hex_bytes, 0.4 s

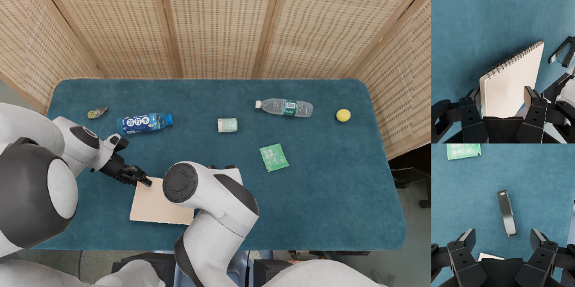R 18 705 122, 24 97 11, 17 7 -98, 72. L -253 813 171, 62 71 -35, 75 -66 -2, 55. Camera 879, 0 93 37, 100 0 0

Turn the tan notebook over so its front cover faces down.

73E8A49A87EA9005D827B8007307FA8068087FE590
